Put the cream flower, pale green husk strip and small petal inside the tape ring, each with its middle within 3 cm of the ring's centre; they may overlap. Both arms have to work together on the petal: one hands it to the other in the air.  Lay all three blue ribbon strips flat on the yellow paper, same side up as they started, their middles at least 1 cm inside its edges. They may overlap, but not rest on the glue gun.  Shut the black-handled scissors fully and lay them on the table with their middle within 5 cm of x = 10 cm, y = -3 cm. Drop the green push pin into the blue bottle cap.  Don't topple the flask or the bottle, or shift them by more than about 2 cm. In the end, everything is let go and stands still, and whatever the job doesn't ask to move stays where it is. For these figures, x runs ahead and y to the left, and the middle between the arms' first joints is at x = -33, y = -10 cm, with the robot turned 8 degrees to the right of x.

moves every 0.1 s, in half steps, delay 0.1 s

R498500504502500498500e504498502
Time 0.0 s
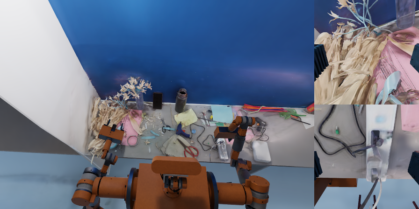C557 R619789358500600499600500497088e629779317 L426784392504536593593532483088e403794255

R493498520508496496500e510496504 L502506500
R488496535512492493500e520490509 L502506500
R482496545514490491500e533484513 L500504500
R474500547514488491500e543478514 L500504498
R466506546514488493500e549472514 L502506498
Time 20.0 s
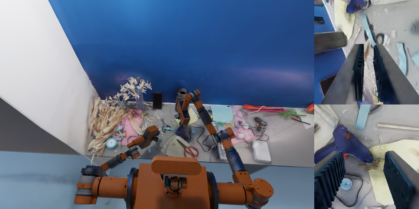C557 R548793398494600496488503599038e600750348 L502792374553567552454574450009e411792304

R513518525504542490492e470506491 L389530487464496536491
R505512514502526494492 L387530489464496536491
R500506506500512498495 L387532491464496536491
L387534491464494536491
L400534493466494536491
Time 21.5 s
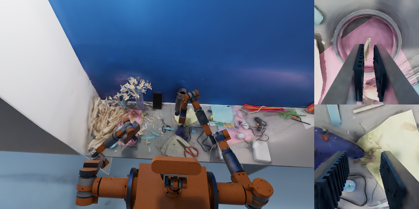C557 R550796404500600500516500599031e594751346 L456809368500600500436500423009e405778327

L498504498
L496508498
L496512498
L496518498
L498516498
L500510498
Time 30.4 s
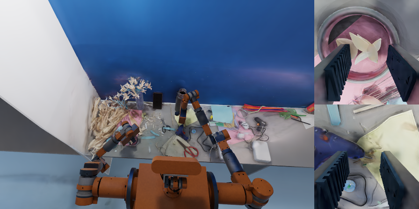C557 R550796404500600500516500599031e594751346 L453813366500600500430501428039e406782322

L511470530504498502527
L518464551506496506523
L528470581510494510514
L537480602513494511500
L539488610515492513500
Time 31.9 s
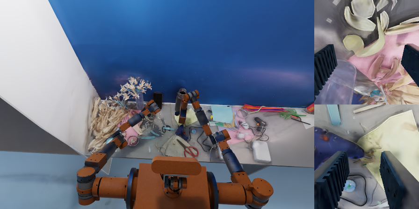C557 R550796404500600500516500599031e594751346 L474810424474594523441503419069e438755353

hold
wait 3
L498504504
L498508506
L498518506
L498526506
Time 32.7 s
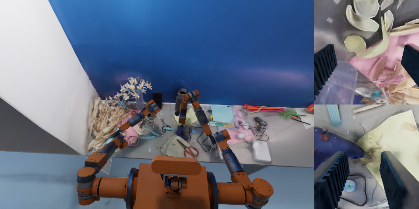C557 R550796404500600500516500599031e594751346 L473812425474594523441504419069e438755353

L498522502
L498516500
L500508500500498500460
L500504500500500500460
L500500500500500500460
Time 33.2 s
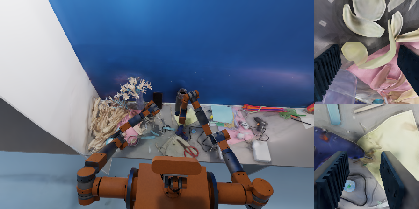C557 R550796404500600500516500599031e594751346 L473816426474594523442504419053e439756353

L500500500500500500460
L502500500500500500465
L500500500500500500477
L500500500500500500483
L500500500500500500483
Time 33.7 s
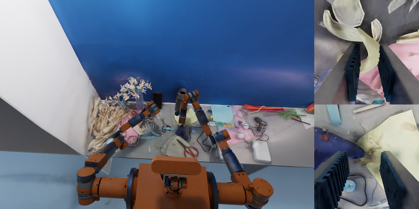C557 R550796404500600500516500599031e594751346 L473816426474594523442504419017e439756353

L500500500500500500483
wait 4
L500492500
L500486500
L500478500
L500468500
L500472502
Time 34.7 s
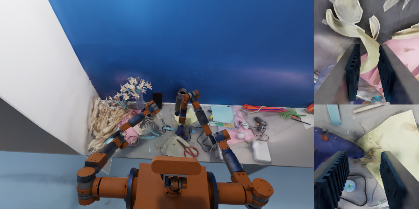C557 R550796404500600500516500599031e594751346 L473813425474594523442503419017e439755353

L500480502
L500492500
hold
hold
hold
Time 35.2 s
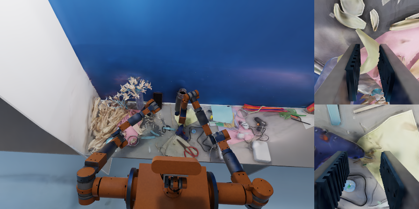C557 R550796404500600500516500599031e594751346 L473810426474594523442504419017e438755353

L495492482
L488484466500496500490
L477480433500492500490
L470476403500492500490
L463488386500490498490
L461496380500490498490
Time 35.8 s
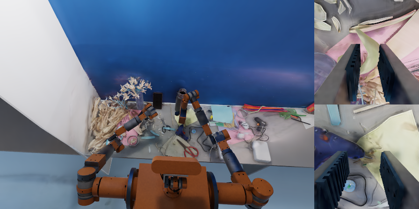C557 R550796404500600500516500599031e594751346 L467804409473594521446504416017e431763348

L460506376498490500490
L462508374498490500490e481568427
L463514380500490500490e482566421
L467522385500490498490
L474522417498494498490
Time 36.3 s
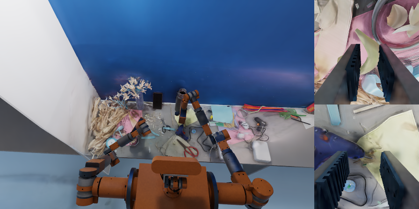C557 R550796404500600500516500599031e594751346 L457805377471594519455504411017e424779331

L484518447498496500490
L493508476
L500504492e505508488
Le506506492
hold
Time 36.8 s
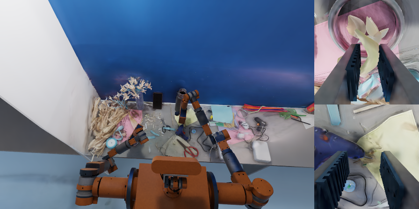C557 R550796404500600500516500599031e594751346 L454808368470594518458503410016e422784323

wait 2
L500502500
L500506500
L498508500
L498508500
L500506500
L500506500e509510486
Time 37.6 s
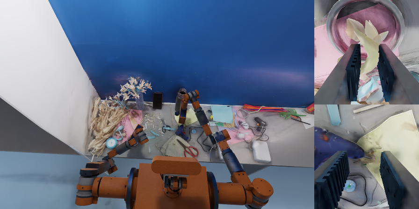C557 R550796404500600500516500599031e594751346 L454809368471594518457504410016e422785322

L500508500e511510483
L502510498
L500508500
L500508500
L500506500500500500514
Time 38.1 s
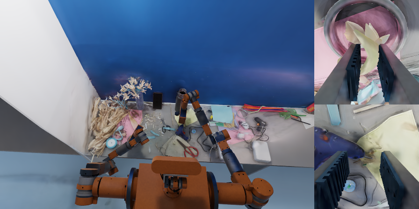C557 R550796404500600500516500599031e594751346 L454811368471594518457504410016e423786320

L500502500500500500514
L500500500500500500509
hold
hold
hold
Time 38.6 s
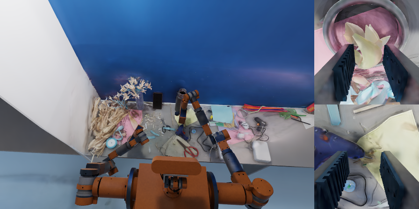C557 R550796404500600500516500599031e594752346 L454811368471594518457504410029e423786320

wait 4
R500504498500490500500 L500490500
R502508496500482500500 L500482500
R504514492500466502505 L490470506496500490500
R503518488498450504505 L481460513493498480500
R505520488498444504506 L463464526486494467500
R505522488498442504500e510516492 L450472534480494455500
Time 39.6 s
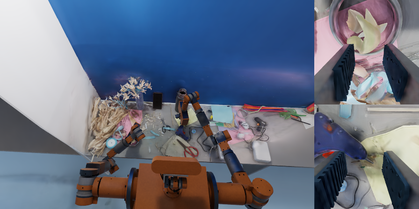C557 R551800402498600498485502599036e596753345 L451806369481597512458503409029e421785322

R505522486498442502500e508516490 L442472541478492451500
R503522484498442504500 L438472541478492449500
R505522488498440504506 L442474539480492449500
R507522488498442504506 L444474539480492451500
R505524488498452504500 L457480530484494467500
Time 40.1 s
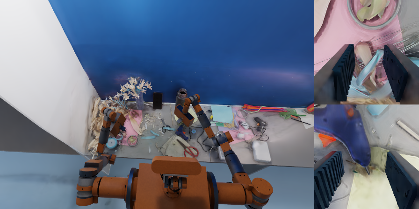C557 R551805398496600495434501575043e600756344 L437799378527596491464502407029e413780327

R506526492500462502500 L471486519491496478500
R502520496500478500500 L488494509496498490500
R502516498500492500500e490512490 L494498504
R500508498e488510491
R498502496
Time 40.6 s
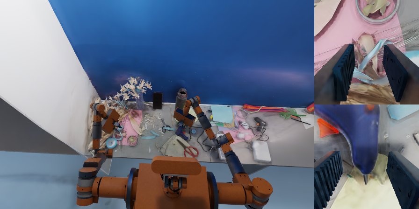C557 R553810397496600494418501557044e601758343 L432796382540591487467501406029e408776330

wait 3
R500506500
R500512502
R500522502
R500528500
R500524500
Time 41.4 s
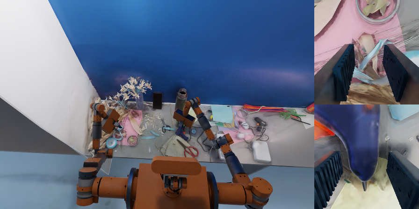C557 R552813397496600494418500557044e601760342 L432796382540591487467501406029e408776330

R500518500498500500500
R500508500498500500480e488506495
R500502500498500500480e490504494
R496500498500500502488
R500500500500500500488
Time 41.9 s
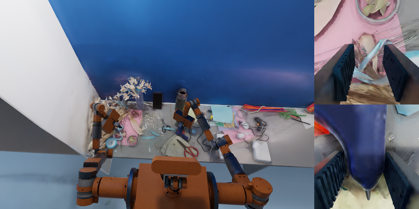C557 R553816397496600493418501557036e599761340 L432796382540591487467501406029e408776330

R500500498500500500488
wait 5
R500498502500498500490
R498496502500490500490
R496496502500486500490
R494498504500482500490
R492498504500476500490
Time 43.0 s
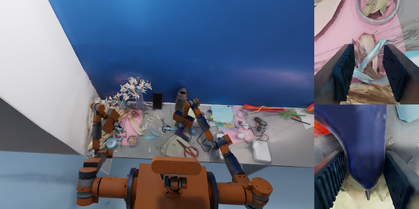C557 R552816397496600492414501551036e599760341 L432796382540591487467501406029e408776330

R492500504500474500490e482494503
R492500504500476500490e480494501
R490500500500482500490
R492502502500486500490
R496502502500490500490
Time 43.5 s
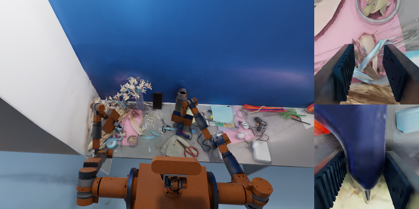C557 R550816398498600491406501533036e596759342 L432796382540591487467501406029e409776330

hold
R500500500500498500514
R500500500500498500509
hold
hold
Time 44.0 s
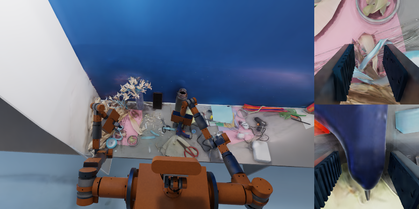C557 R550817398498600491405501530046e595758342 L432796382540591487467501406029e409776330

hold
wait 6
R500492500
R500482500
R498466500500502500500
R498454500500506500500
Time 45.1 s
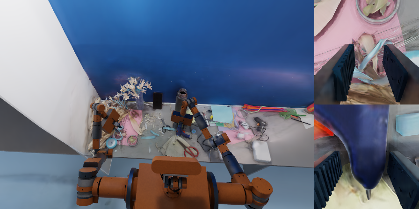C557 R550815397498600491405501530045e595758342 L432796382540591487467501406029e409776330

R494462500502522498500
R488476497504536496500
R482492493506548494500e469514483
R480502493506556494500e463516480
R475508487504560494500
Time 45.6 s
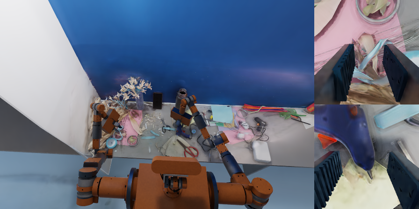C557 R547807397500600495419503558045e591757342 L432796382540591487467501406029e409776330

R477508489504560492500
R475506489504558494495
R475506489506560494495
R477506489506560494495
R477506487504560494500
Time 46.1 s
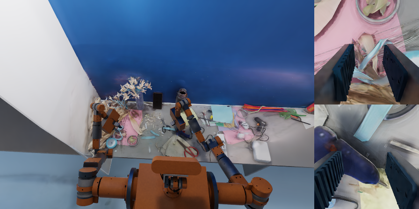C557 R542809395505600498464504593041e582760337 L432796382540591487467501406029e409776330

R477508489504558494495
R477508489504556492500
R484514491504544494495
R488520493502530498500
R494520494500514498494
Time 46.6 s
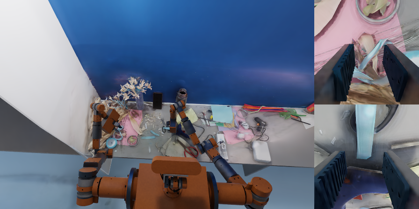C557 R537812392510599499512500599035e575760334 L432796382540591487467501406029e408776330

R498514498500504500495
R498508500
hold
hold
hold
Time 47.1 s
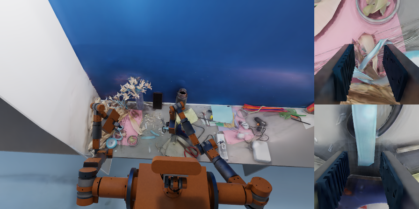C557 R536814392511599498516500599030e574760333 L432796382540591487467501406029e408776330

hold
R498502502500498500500
R496504502
R496510502500496498500
R496514502
R498512500
R500510500
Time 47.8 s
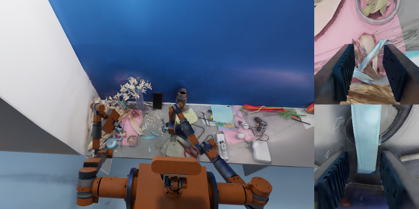C557 R536817392511599498514500599030e573760333 L432796382540591487467501406029e408776330

R500506500500498500470
R500502500500498500470
R500500500500500500480
R500500500500500500483
R500500500500500500483
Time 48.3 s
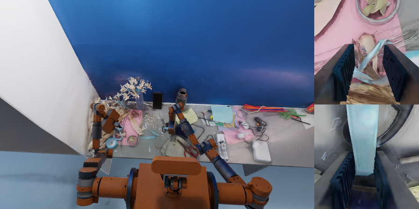C557 R536818392511599498514500599018e573760333 L432796382540591487467501406029e408776330

R500500500500500500483
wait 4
R500490500
R500482500
R506466504500506500490
R512454505500512500490
R529456515500528500490
R547464524500544500490
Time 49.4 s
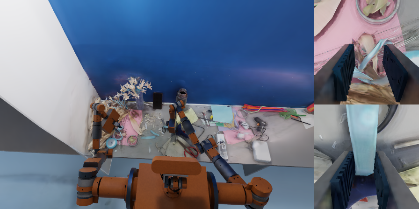C557 R537811392511599497521501598018e574758334 L432796382540591487467501406029e408776330

R559476529500554500490
R565484531502558502490
R565498531502560502490
R565512529500560500490
R561526527498558500490
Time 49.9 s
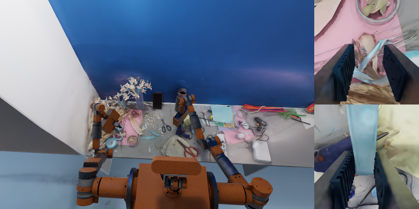C557 R553807400508599493567500574018e581756339 L432796382540591487467501406029e408776330

R557534525500558500490
R545536518500544500490
R531538511498530500490
R516528505498516500490
R504518500
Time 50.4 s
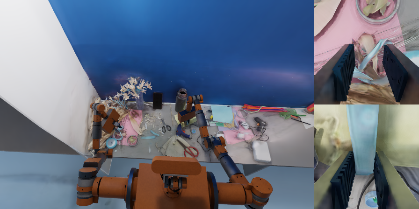C557 R564815406505599490591500542018e586756341 L432796382540591487467501406029e408776330

R500508500500500500514
R500502500500500500513
R500500500500500500509
hold
hold
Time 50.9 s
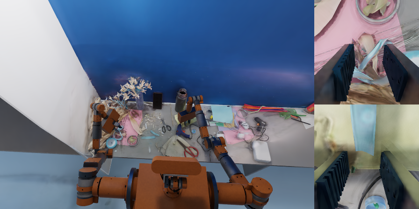C557 R565816406505599490591500541030e586756340 L432796382540591487467501406029e408776330

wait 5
R498490500
R498480498
R474466493504494502500
R451454488506490506500
R419460478508486508500
